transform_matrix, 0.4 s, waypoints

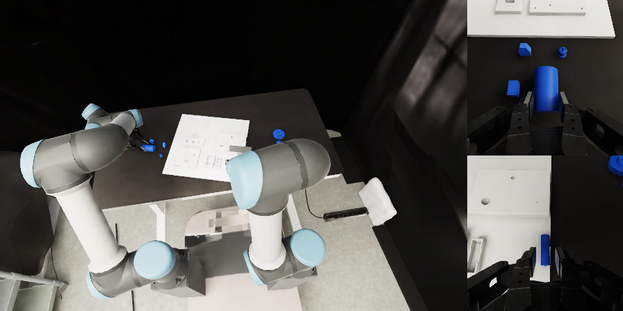R 431 -68 60, 56 -11 -82, -19 -98 0, 26. L 584 415 38, -12 -55 -83, -98 22 0, 31. Camera -170 -14 1076, 53 -2 -85, -7 -100 -2
right matrix: 0.805 -0.192 0.562 0.431 -0.157 -0.981 -0.109 -0.068 0.572 0.000 -0.820 0.060; gripper: 0.026
left matrix: -0.181 -0.976 -0.120 0.584 -0.805 0.217 -0.552 0.415 0.565 -0.003 -0.825 0.038; gripper: 0.031

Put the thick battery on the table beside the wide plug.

right matrix: 0.802 -0.191 0.566 0.431 -0.157 -0.982 -0.109 -0.068 0.576 -0.001 -0.817 0.062; gripper: 0.025
left matrix: -0.181 -0.976 -0.120 0.582 -0.805 0.217 -0.552 0.416 0.565 -0.003 -0.825 0.033; gripper: 0.044
